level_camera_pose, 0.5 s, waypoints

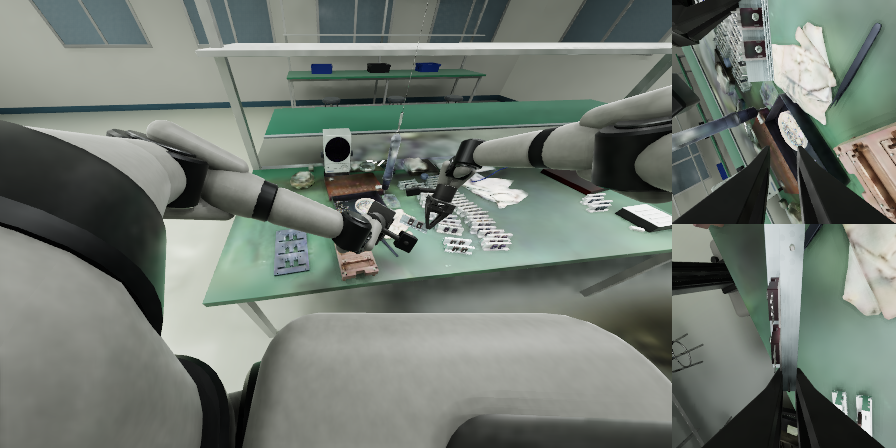R 307 444 427, -23 90 -38, 31 44 84, 8. L 145 403 404, 47 58 67, -42 81 -41, 20. Base. Camera 567, 0 72 70, 100 0 0
R577611357477590462531544584008 L536601351547558567458581459020 B500500500

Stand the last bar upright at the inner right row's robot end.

R599613362494598480524521595000 L529598348546559567458580458020
